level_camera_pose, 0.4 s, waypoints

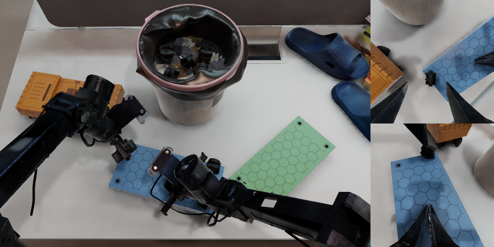R -56 800 252, -56 72 41, 60 1 80, 0. L -175 747 336, 21 96 18, 60 1 -80, 69. Camera 855, -2 89 45, 100 2 0
R486700313444572541560501580000 L456687334521596518560501420069

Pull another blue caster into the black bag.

R490705310449577538560500580000 L456699333520597516558501419029
